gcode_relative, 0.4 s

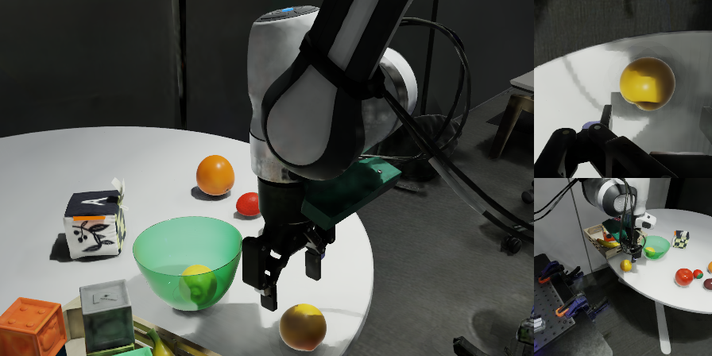R 487 -55 76, -5 1 -100, 25 97 0, 82. Camera 197 559 576, 42 -79 -45, -88 -47 0

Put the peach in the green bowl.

G91 G1 X-6.9 Y1.2 Z-5.1 A-0.1 B-0.5 C0.9 S80.8
